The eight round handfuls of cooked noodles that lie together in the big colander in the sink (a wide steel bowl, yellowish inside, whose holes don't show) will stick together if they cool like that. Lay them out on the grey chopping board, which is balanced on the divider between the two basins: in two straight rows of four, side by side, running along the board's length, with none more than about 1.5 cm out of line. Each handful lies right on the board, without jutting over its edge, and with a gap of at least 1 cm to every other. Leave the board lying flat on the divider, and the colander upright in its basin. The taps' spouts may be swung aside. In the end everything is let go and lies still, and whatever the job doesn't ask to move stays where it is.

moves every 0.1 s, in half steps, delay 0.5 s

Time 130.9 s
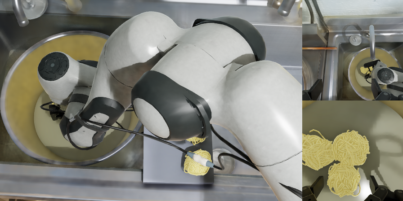C567 R450790357502600506597497522086e516637316 L409643351501589546600502494089e419597201

R500496502
R502494500
R502494498
R504494496
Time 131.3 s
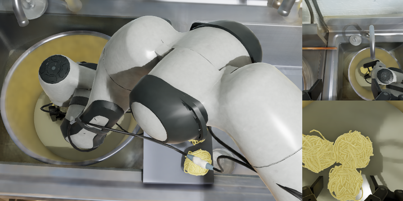C567 R449792357501600507597497523086e516640316 L409643351501589546600502494089e419597201

R504494496
R504494496
R504494496
R504494496
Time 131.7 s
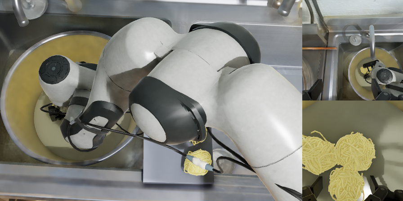C567 R448793358501600507597498524086e516641316 L409643351501589546600502494089e419597201

R504494496
R504496496498500500460
R504496496498500500460
R504496496498500500460
R504496496498500500460
R504496496498500500460
R504498496500500500460
R504498496500500500460
hold
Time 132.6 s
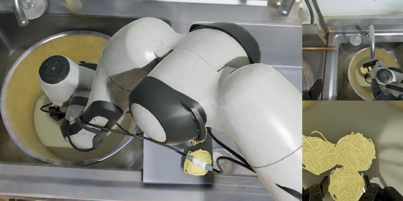C567 R448793358500600507597498524061e516641316 L409643351501589546600502494089e419597201

hold
hold
hold
R500482500
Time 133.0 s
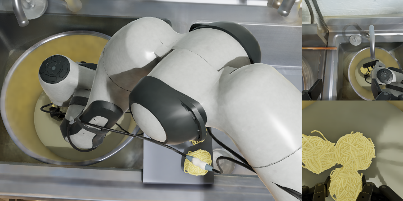C567 R448792357501600507597498524054e516640316 L409643351501589546600502494089e419597201

R504464498
R512430495
R520400491
R529378486500504500490
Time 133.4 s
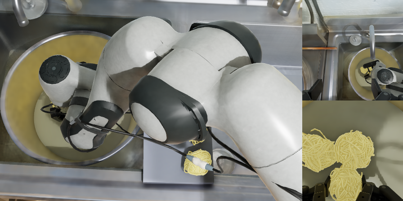C567 R449792357501600507597498524054e516639316 L409643351501589546600502494089e419597201

R537368480498506500490
R545366475498510498490
R551370475498510498490
R553374475498512496490
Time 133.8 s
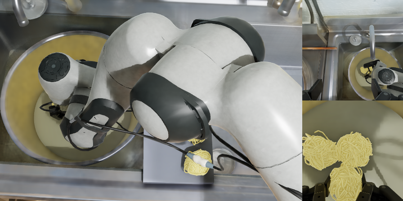C567 R449787357500600507597498525054e517635316 L409643351501589546600502494089e419597201

R553376475498512496490
R553376477498512496490
R553376479498512498490
R557378481498510498490
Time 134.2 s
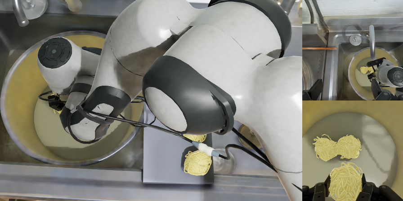C567 R452769357499600508597499523054e521619313 L409643351501589546600502494089e419597201

R561380480498510498490
R569384482498508498490
R575388484500508498490
R585398485500510498490
